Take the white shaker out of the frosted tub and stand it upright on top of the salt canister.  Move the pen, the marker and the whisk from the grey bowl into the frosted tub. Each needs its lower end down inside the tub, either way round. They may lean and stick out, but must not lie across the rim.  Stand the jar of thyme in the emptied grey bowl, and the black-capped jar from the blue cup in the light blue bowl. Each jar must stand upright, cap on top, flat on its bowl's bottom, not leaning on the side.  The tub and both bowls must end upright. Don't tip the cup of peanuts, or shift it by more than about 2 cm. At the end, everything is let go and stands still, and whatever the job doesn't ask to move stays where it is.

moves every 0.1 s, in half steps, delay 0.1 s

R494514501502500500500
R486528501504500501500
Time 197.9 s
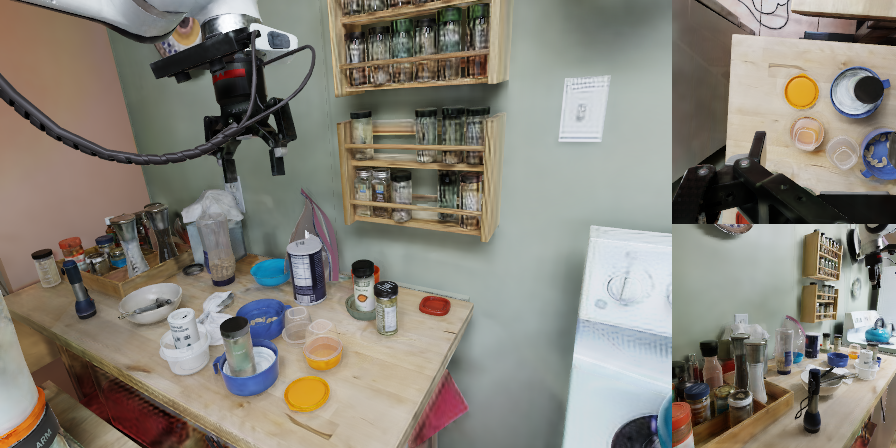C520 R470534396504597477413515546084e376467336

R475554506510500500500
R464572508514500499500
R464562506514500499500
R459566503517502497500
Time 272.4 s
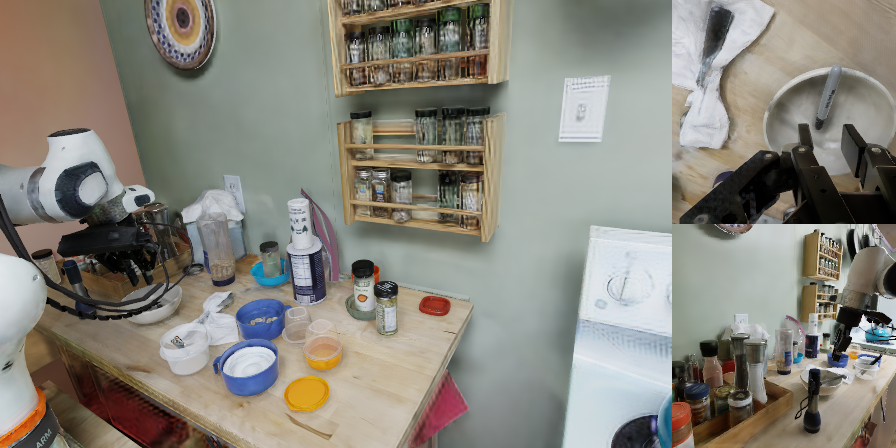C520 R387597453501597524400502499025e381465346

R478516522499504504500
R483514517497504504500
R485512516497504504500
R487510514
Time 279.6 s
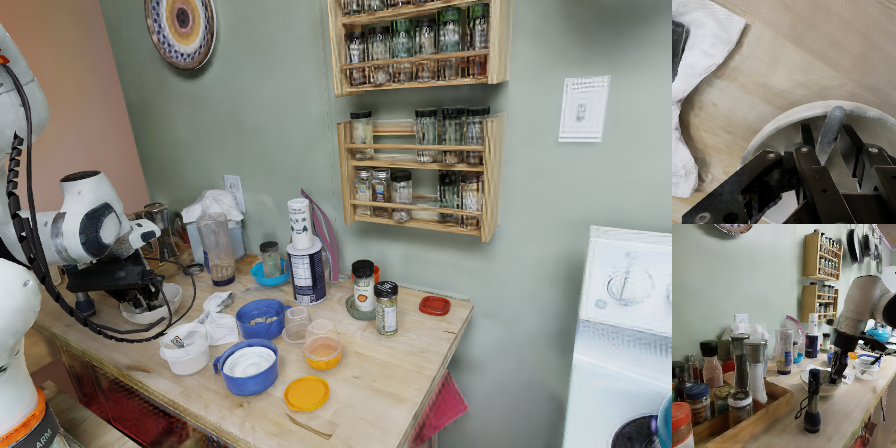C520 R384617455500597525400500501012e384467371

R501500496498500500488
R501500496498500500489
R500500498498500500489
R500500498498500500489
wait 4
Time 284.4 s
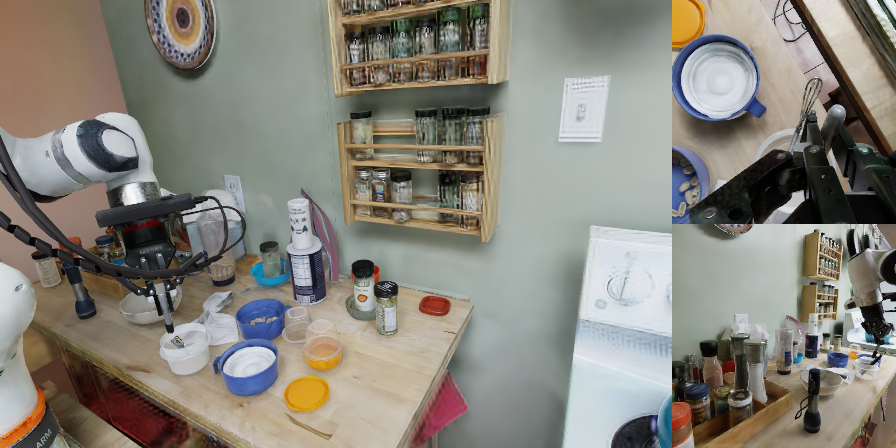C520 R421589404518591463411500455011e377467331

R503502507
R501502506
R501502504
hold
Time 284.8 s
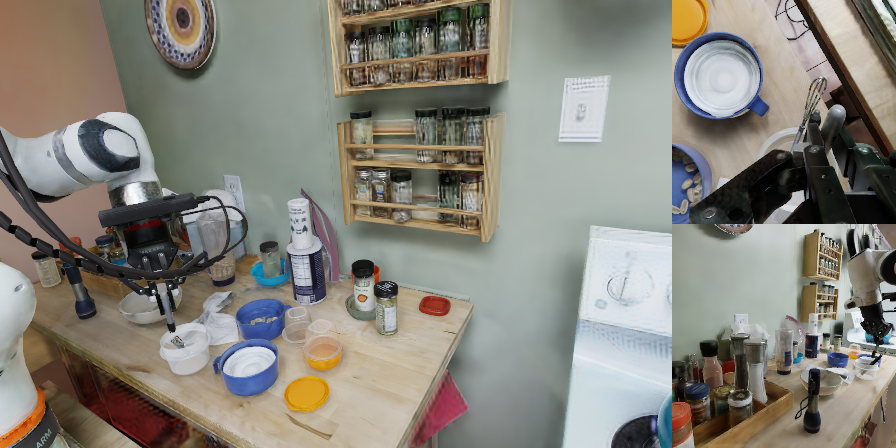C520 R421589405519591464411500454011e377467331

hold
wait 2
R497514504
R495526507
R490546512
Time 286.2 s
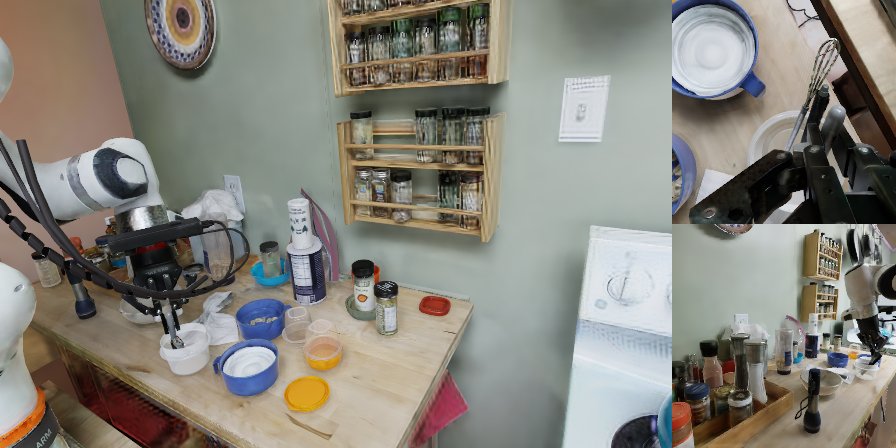C520 R419602408517592465412499452011e381465343

R492522513497504495490
R492522513497504495490
R492522513
R492516513
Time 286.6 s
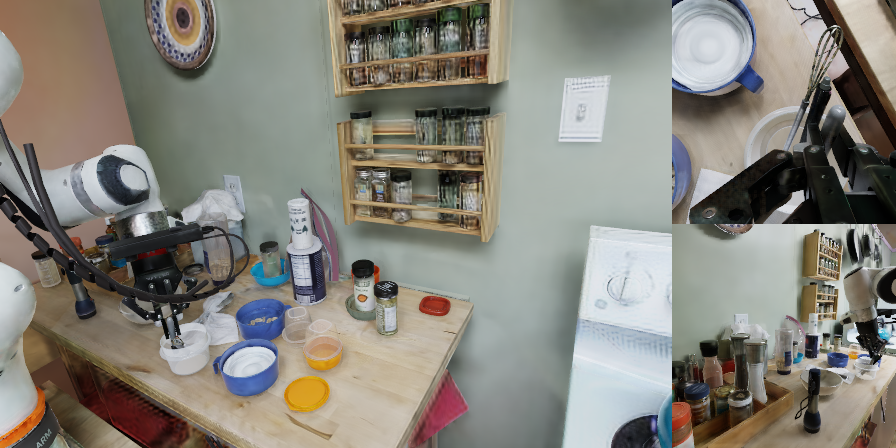C520 R419605409518592465412499452011e382465346

R494510511
R494506511
R496502511
R496502511
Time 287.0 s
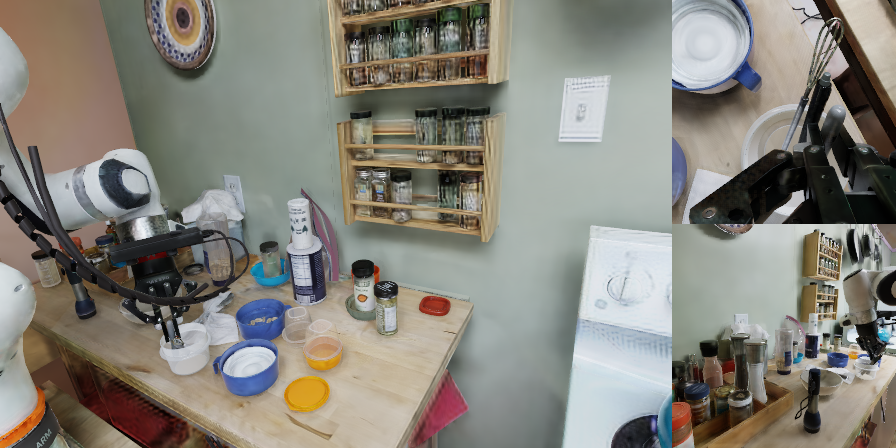C520 R418606409518592465412498452011e382465348

R496502511
R496502509
R497502506
hold
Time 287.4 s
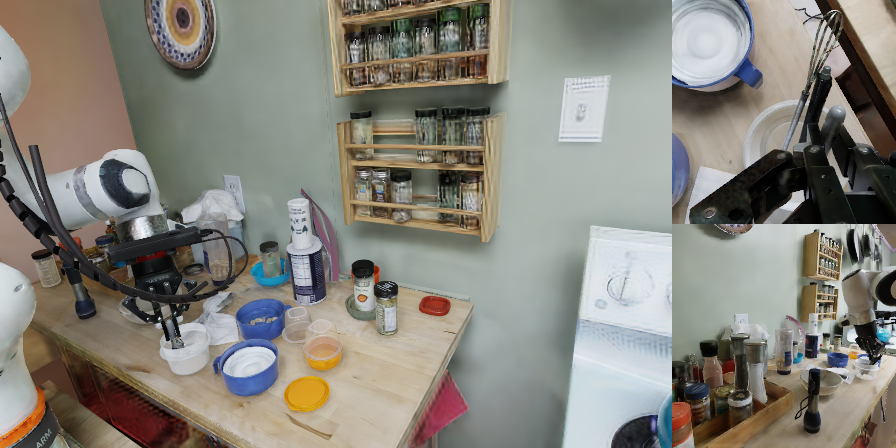C520 R418606410519592464411500453011e382465349

hold
hold
R498496498
R498496498
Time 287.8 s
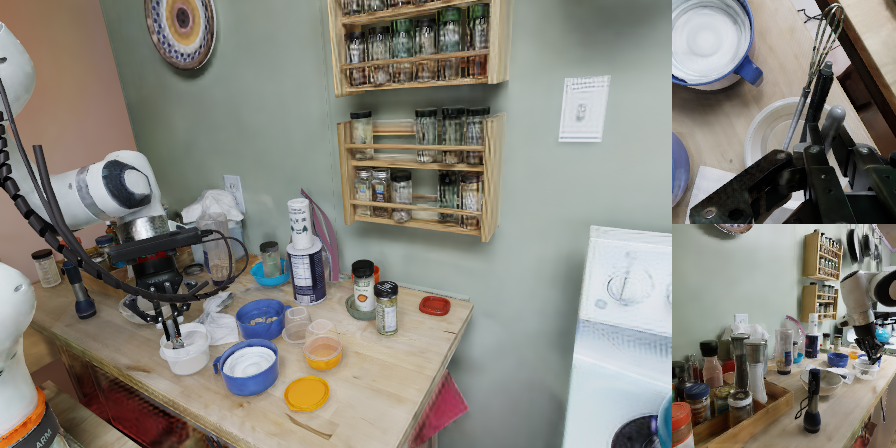C520 R418606410519591464411500454011e383465351

R498496498
R501496496
R500496498
R500496498
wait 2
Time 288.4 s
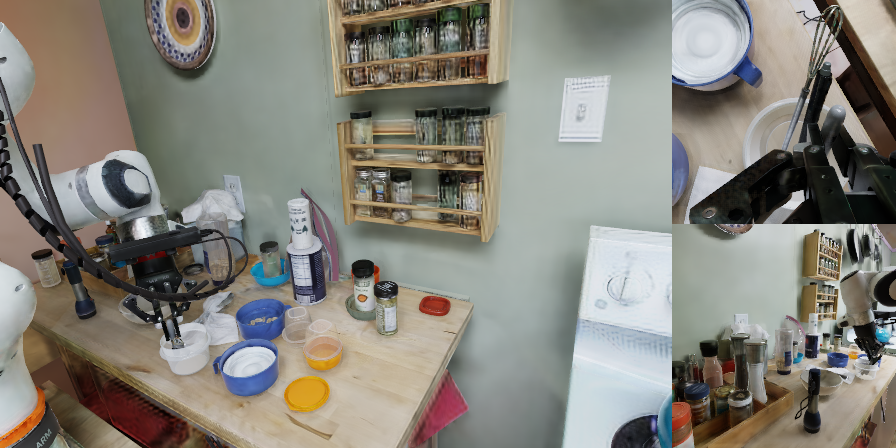C520 R418606410519591463411500454011e383465351

R500498498502500500540
R500498498502500500540
R500498498502500500540
R500500498502500500540
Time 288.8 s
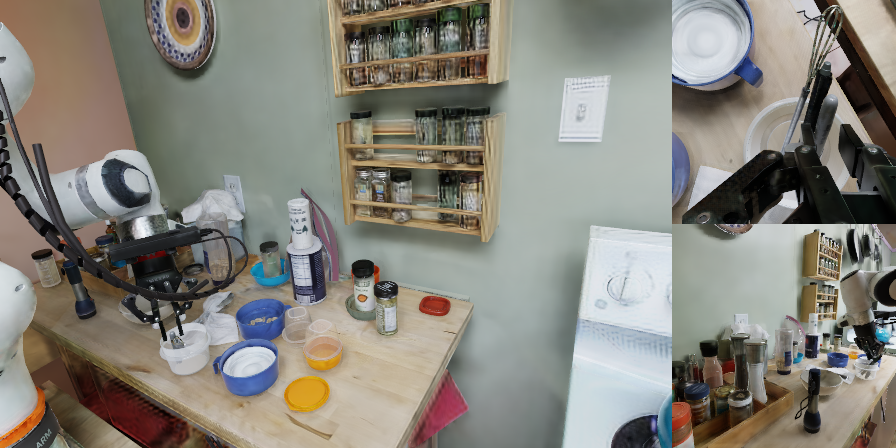C520 R418606411519591464411500454030e383465350

R499500496500500500539
R499502496500500502530
R499502496500500502521
R499504496500500502512
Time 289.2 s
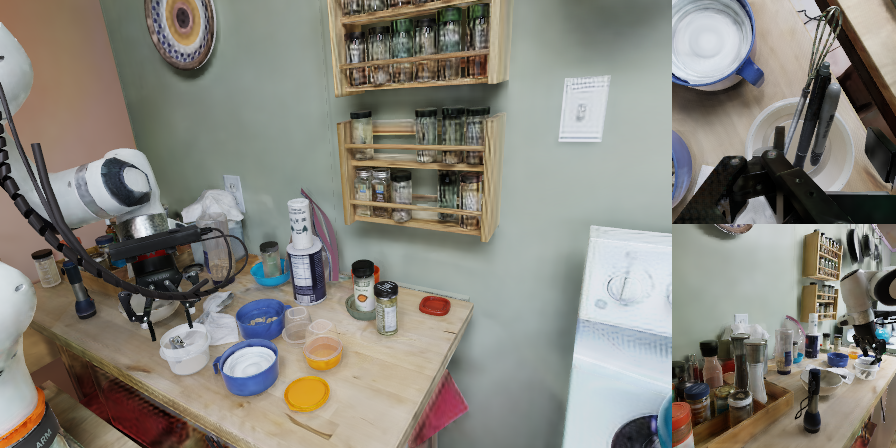C520 R418606410519591464411500454067e383465350

R498502498
hold
hold
hold
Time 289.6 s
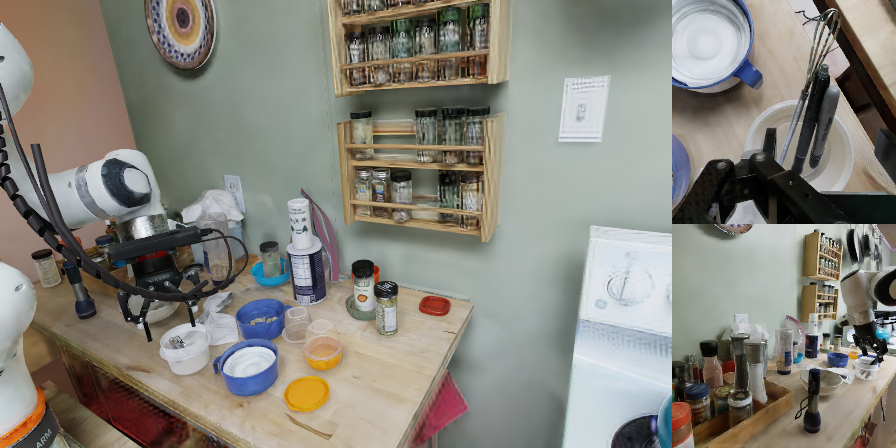C520 R418606410519591463411500454070e383465350

hold
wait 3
R497486504504502501500
R495472507506504501500
R492440513510508502500
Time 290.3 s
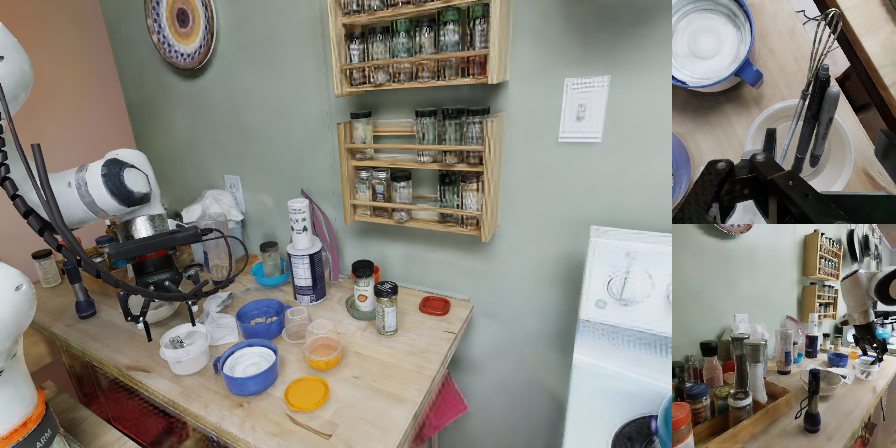C520 R418605411518592464411500454070e382465347

R491414517512510502500
R520394524518516503500
R552386530524520504500
R579414526524520504500
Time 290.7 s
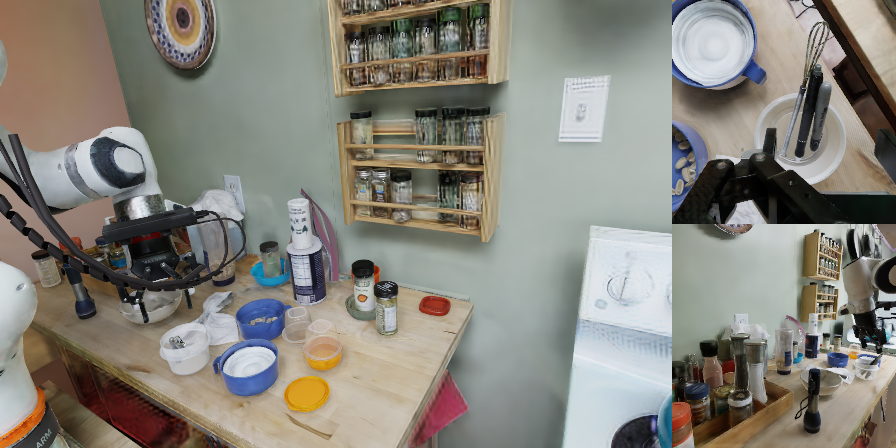C520 R419593414515594471408502460070e379466338

R594448519520520504500
R599476512514518503500
R575494510508512501500
R581500515506510499500
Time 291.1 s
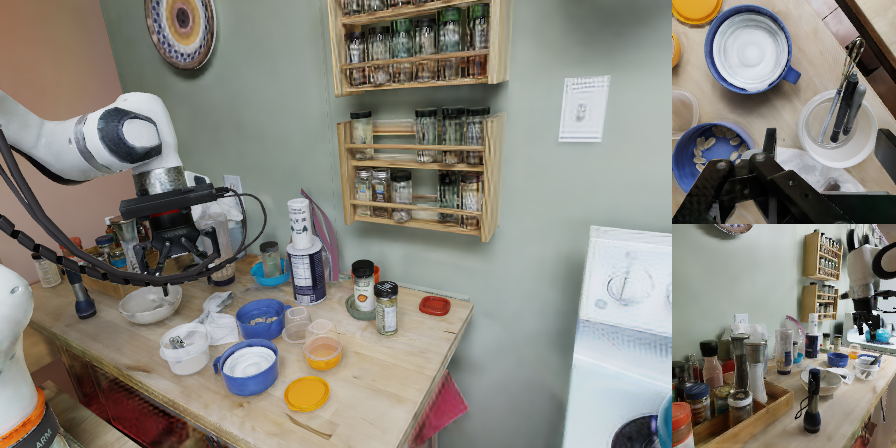C520 R431586415510597480405503469070e379467332

R592502521508510499500
R608502524508512499500
R592504519504510499500
R596504518504510499500
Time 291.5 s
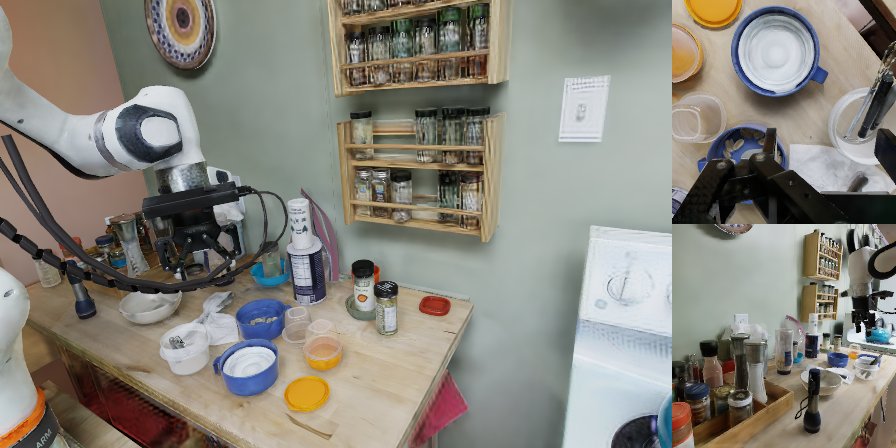C520 R439585416508598484404503474070e380466334

R602504521507510497500
R614504521509510497500
R592506517504508499500
R594506517504510499500
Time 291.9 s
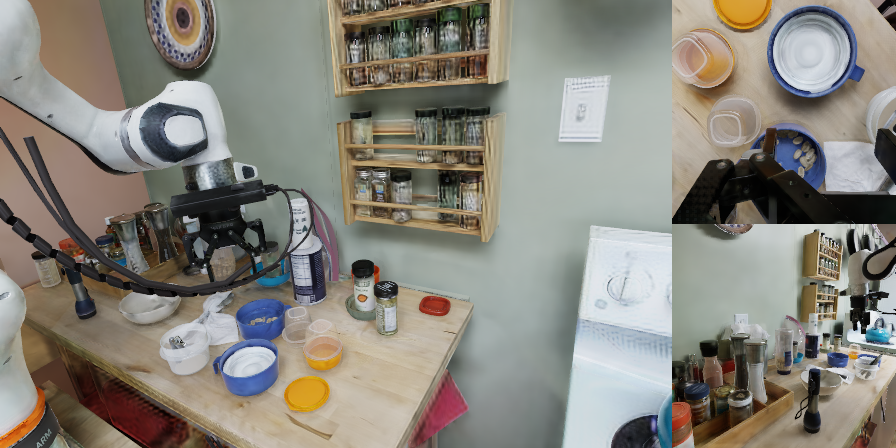C520 R453584417507599490402504479070e384465339

R598506522506510499500
R609506524510512500500
R590508518508510501500
R594508517508512501500
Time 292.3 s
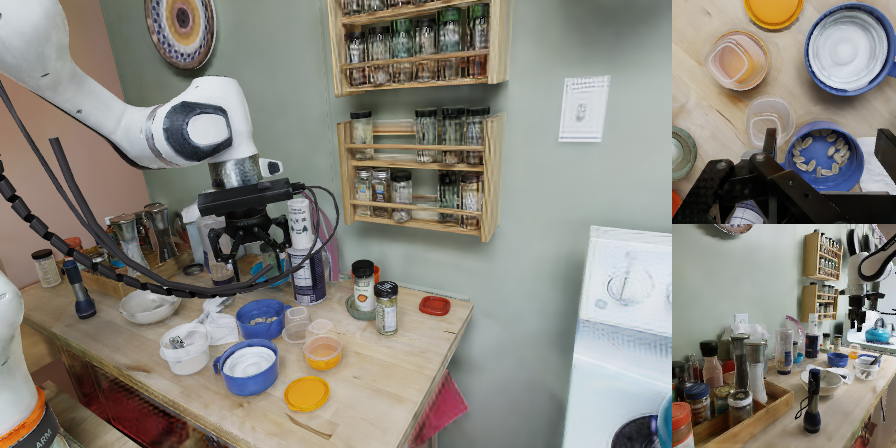C520 R464584419506600495401505484070e388465344

R600510520508512501500
R611508524510512502500
R592510519506510501500
R596510518504510501500
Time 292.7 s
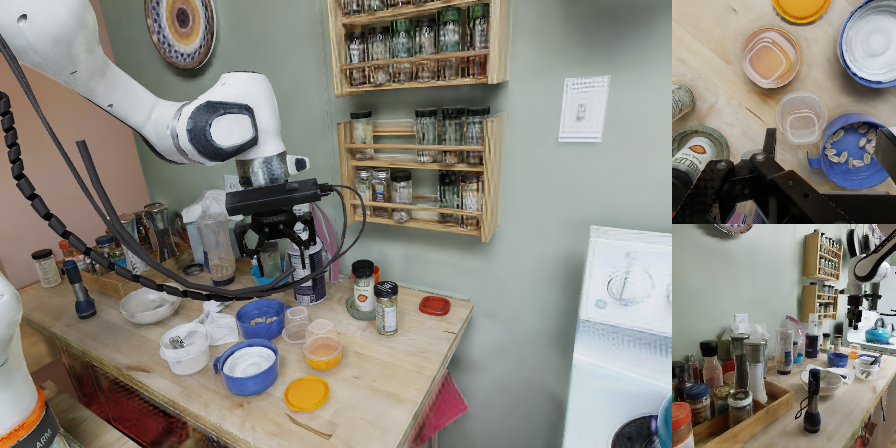C520 R475583420504600500401504490070e392465349

R602512521506512499500
R614510523508512499500
R594512517506510499500
R599514516506510501500
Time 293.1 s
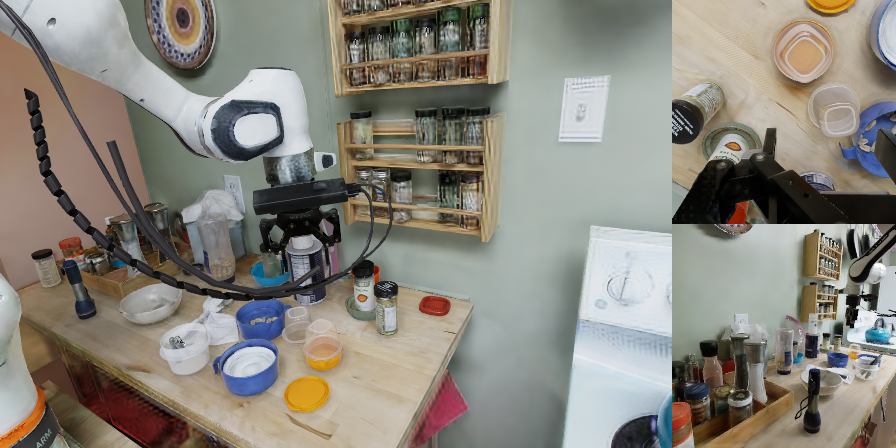C520 R486582422503600506400504495070e397466355

R602514519506510501500
R614512521508512499500
R597514516504510499500
R599518516504510499500
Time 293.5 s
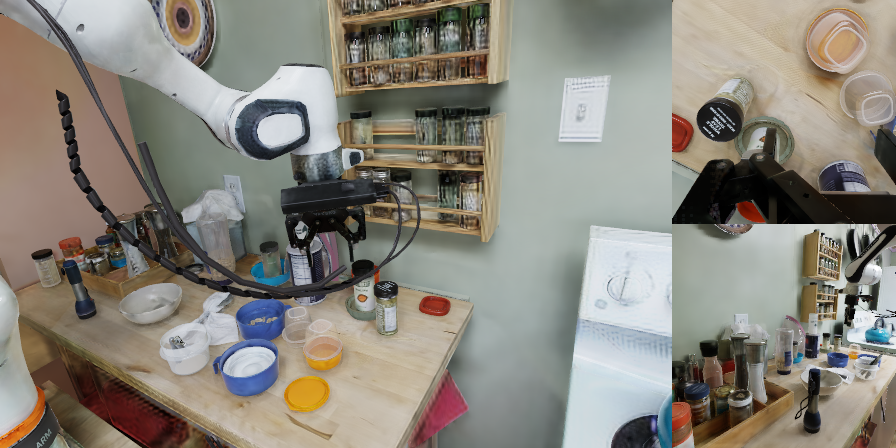C520 R498582423503599511400503501070e402467362

R602522519506510501500
R608522520508512501500
R593522515506510501500
R581534515504508501500
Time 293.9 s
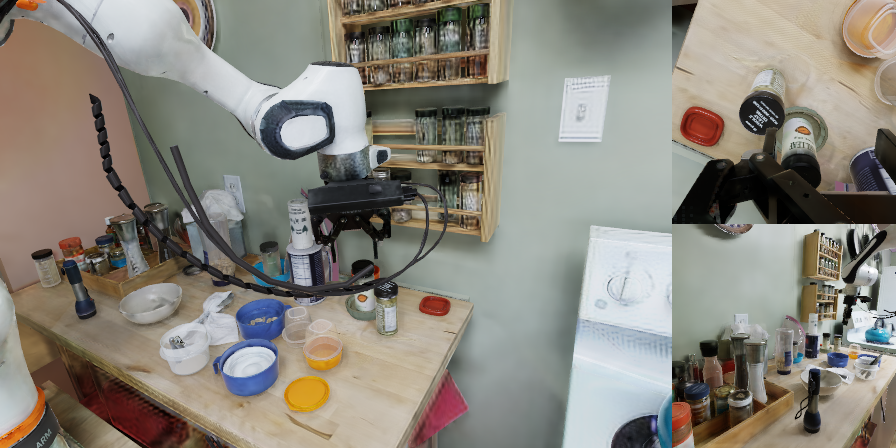C520 R509582425504599517400502506070e407470368

R564544516504508503500
R556546518504508503500
R550546517504508503500
R546542514504506501500
